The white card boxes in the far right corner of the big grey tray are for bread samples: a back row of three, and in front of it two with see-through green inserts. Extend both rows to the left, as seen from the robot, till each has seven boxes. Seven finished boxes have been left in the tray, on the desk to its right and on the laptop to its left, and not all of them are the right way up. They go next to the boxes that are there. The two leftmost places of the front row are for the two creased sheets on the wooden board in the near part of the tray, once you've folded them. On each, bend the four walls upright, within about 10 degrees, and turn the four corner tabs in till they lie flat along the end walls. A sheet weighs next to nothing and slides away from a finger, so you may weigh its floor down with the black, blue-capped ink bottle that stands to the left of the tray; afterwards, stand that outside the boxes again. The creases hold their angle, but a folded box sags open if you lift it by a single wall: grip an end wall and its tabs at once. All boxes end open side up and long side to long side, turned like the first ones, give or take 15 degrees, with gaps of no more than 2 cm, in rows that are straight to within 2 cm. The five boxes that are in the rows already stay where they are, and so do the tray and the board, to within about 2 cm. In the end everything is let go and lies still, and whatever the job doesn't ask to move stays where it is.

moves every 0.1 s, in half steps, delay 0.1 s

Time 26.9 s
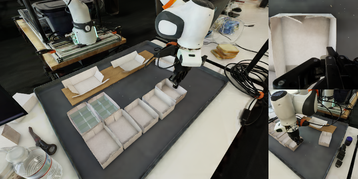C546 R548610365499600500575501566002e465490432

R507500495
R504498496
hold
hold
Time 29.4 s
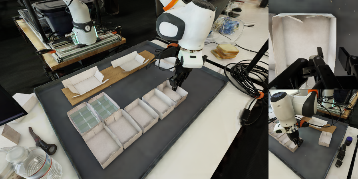C546 R549611364499600499575501566032e466492432

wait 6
R499484501
R499472501
R499446507
R498426511
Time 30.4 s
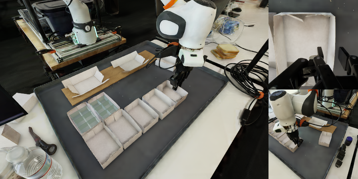C546 R550609364499600499575501566032e465490432

R499434543500496500500
R500448569501492499500
R502470617503488500500
R504482651501486501500
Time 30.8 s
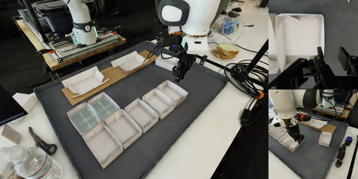C546 R551599369499600500574501568032e464484436

R507486672499484499500
R508484679497482497500
R506480682496480496500
R504478678497482495500
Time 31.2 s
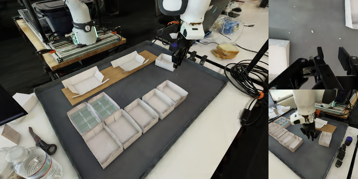C546 R553597395498600501567501574032e463474444

R502478666497482495505
R504478654497484495505
R504482619497488495500
R505486588497490492500
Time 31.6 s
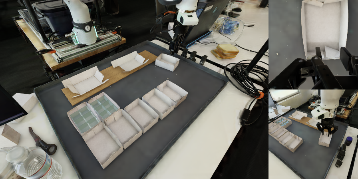C546 R554595422497600501560501580037e461466454

R507490544497494492500
R506494514498498493500
R510496495498500493500
R512498489498500493500
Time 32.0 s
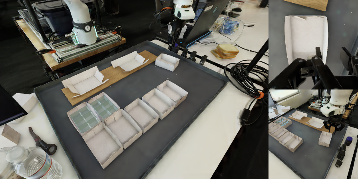C546 R553593432497600501557501582037e459463458

R514500491498500493500
R514500491498500493500
R511500491500500494500
R507500493
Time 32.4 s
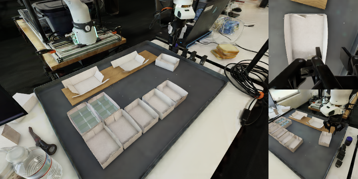C546 R554593431499600500557501582037e459463458

R504500496
hold
hold
hold
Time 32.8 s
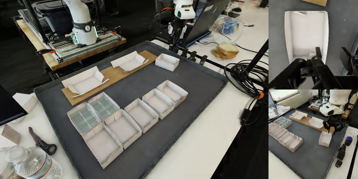C546 R555593430500600500558500582037e459463458

hold
R500522503
R500540503
R500570503
R501596501
R504600498
R507594498
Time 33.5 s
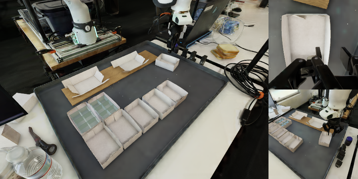C546 R554601431500600501557499582037e461465457

R511568499
R514542499
R517520499496500502463
R518508498496500502463
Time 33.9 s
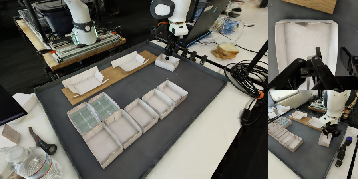C546 R552611431500600502557498582036e465470454

R518506498496500502466
R515506498497502500477
R514508496497502500487
R513508498
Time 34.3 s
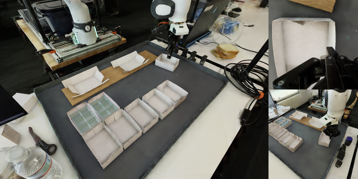C546 R553611431500600501556499583002e466470454

R510508498
R507508498
R503508497
R500508497
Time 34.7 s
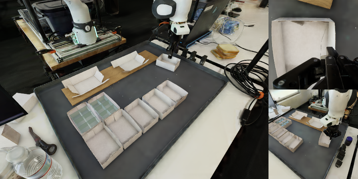C546 R555611431501600500557500582002e466471455

R499508499
R499508499
R499494499
R499478499
R499464499
R497448500
R492452503
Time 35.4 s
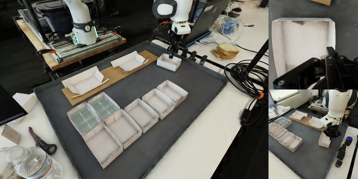C546 R556610430501600499557500582002e466471455

R486458506
R482466511
R481474512
R481478512
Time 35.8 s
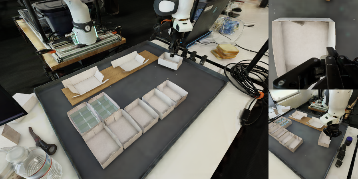C546 R557607429501600499557500582002e465470455

R484484509
R486492506
R490498502
R494502500
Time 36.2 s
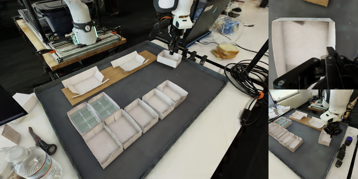C546 R555604431500600500557500582002e464468456

R499504499
R503504500
R506502500
R506502500
